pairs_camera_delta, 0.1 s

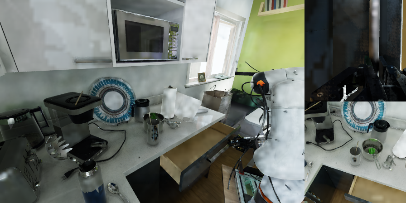R 598 330 942, -73 29 62, -30 -95 9, 16. Camera 565, 1 -93 -36

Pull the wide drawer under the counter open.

position x=+13 y=+6 z=-18 rotation rx=-0.6 ry=+0.3 rz=-0.3 grip=-16
